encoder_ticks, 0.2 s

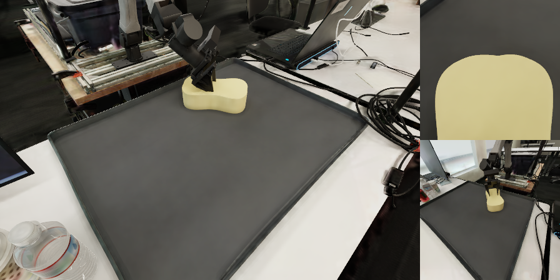R joints 0 108 66 -9 -31 -27, 440 74 66, 54 52 -66, 65 -76 -7, 59. Camera 925 -359 465, -52 46 -72, 66 75 0
2054,3282,2802,1950,1695,1740,59

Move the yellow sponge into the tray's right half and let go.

1957,3186,2688,2011,1770,1784,54
